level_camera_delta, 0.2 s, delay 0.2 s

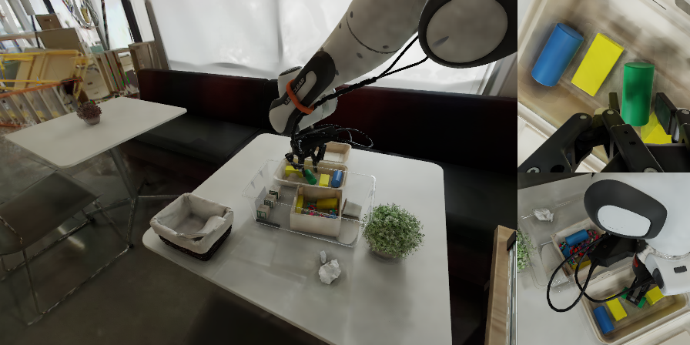R 141 499 723, 20 98 1, -96 20 -21, 40. Camera 542, -4 56 83, 100 7 0

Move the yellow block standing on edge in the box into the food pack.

R481388488499498503531
